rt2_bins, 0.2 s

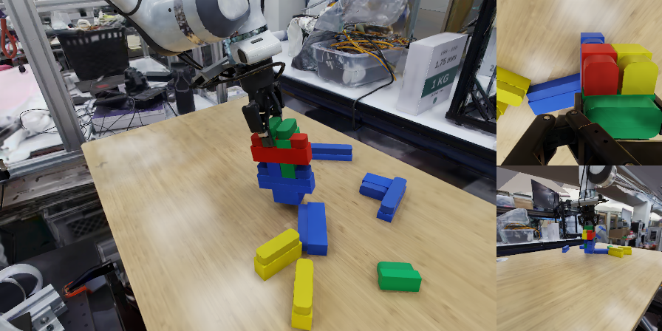R 590 65 183, 15 -18 -97, 86 51 4, 63. Camera 233 -405 494, 43 71 -55, 83 -55 -6

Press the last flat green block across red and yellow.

0 128 128 128 128 128 128 113
